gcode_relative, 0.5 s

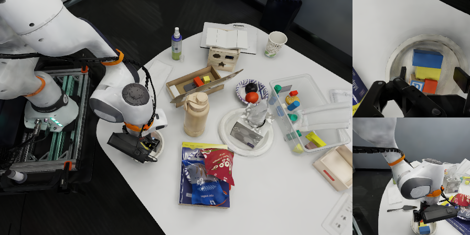R 353 -189 89, -9 -4 -100, -85 52 6, 76. Camera 468 -508 918, 3 46 -88, 100 -6 0

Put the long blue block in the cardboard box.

G91 G1 X-3.4 Y1.4 Z-34.5 A1.1 B0.8 C-2.3 S75.5
